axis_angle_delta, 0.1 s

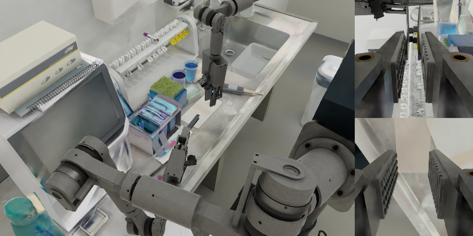R 391 -93 174, 1 -1 -100, 88 -47 1, 25. L 359 118 204, 37 -93 -1, 0 1 -100, 12. Camera 15 649 961, 39 -55 -73, -82 -58 0

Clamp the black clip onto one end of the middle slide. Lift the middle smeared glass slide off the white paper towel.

right position: -0.2 0.8 0.8; rotation: 0.00 0.00 1.00 5.4; gripper: 2.0
left position: 0.2 0.3 0.0; rotation: -0.05 -0.65 0.76 0.3
